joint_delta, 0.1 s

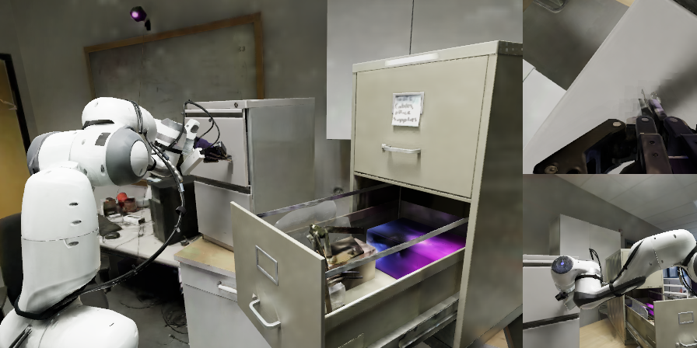R joints 17 9 10 -95 -70 129 49, 728 202 460, 82 -39 -43, 10 82 -56, 2. Camera -190 -546 674, 81 53 -23, 54 -84 -4

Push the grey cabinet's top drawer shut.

R496541495556487512472500
